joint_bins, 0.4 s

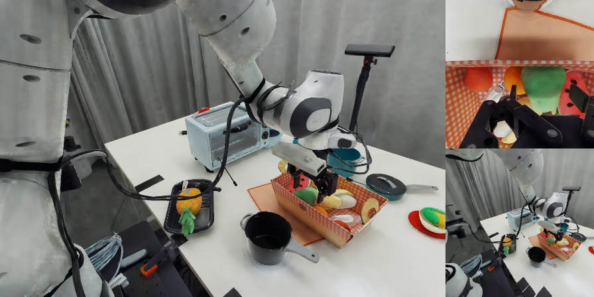R joints -8 24 3 -118 -2 142 -1, 583 -51 91, -3 0 -100, 4 100 0, 79. Camera 111 -339 557, 48 72 -50, 80 -59 -9

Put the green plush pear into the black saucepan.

128 133 128 129 127 132 129 228
